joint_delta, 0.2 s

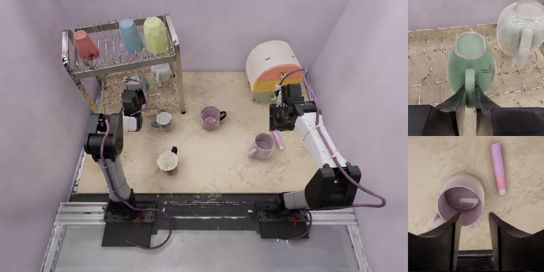R joints 4 80 71 -53 3 5, 308 -288 167, 46 -2 -89, -2 -100 2, 36. L joints 0 116 57 50 -6 -1, 551 318 110, 98 9 -15, 10 -100 1, 11. Camera -169 15 954, 49 -1 -87, 0 -100 1

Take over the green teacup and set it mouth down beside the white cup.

R494513468485535476499 L515535612420533514489
